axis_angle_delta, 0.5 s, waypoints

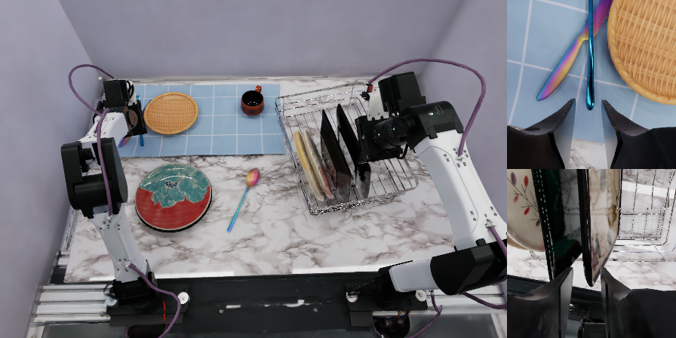R 278 -236 249, 45 13 -88, 20 -98 -5, 28. L 500 397 63, 62 16 -77, 25 -97 0, 29. Camera -166 43 953, 50 -1 -86, -1 -100 1

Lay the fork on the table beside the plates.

right position: 2.8 0.4 2.2; rotation: 0.16 -0.70 0.69 1.0; gripper: 2.8
left position: 0.0 0.0 0.0; rotation: -0.74 0.17 0.65 0.3; gripper: 3.0
